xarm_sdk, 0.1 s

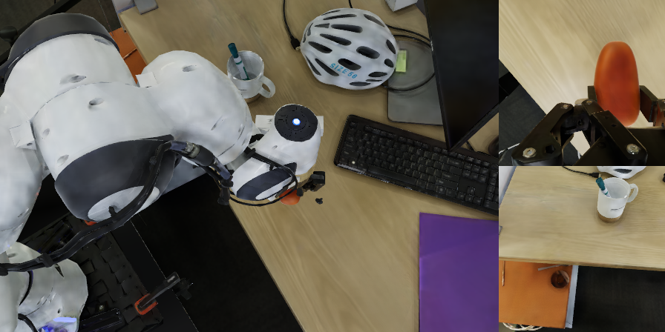R 520 -76 99, 5 0 -100, 78 -62 4, 48. Camera 235 -329 1167, 21 30 -93, 82 -57 0
arm.set_servo_cartesian([519.7, -75.6, 99.1, 177.5, -1.7, 51.6])
arm.set_gripper_position(462)

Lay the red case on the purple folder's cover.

arm.set_servo_cartesian([557.7, -114.9, 94.9, 176.9, -2.5, 48.6])
arm.set_gripper_position(78)
